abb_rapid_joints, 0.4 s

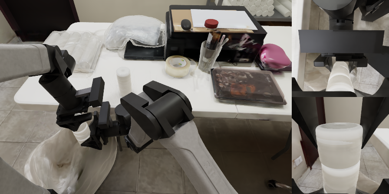R joints 43 149 66 75 -55 -6, 275 236 -58, -14 99 -8, 99 14 -2, 51. L joints 6 94 63 -59 13 88, 277 241 48, 3 -22 -97, -99 -15 1, 51. Camera -19 -16 514, 67 5 -74, 7 -100 -1
T_ROB_R: MoveAbsJ [42.8,149.0,65.7,75.2,-55.1,-5.7], vmax, fine, tool0;
T_ROB_R: g_MoveTo 51.3;
T_ROB_L: MoveAbsJ [6.4,94.4,63.1,-58.6,12.8,87.8], vmax, fine, tool0;
T_ROB_L: g_MoveTo 51.1;

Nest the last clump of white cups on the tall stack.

T_ROB_R: g_MoveTo 48.2;
T_ROB_L: MoveAbsJ [6.6,97.1,61.6,-55.4,12.8,87.9], vmax, fine, tool0;
T_ROB_L: g_MoveTo 47.0;
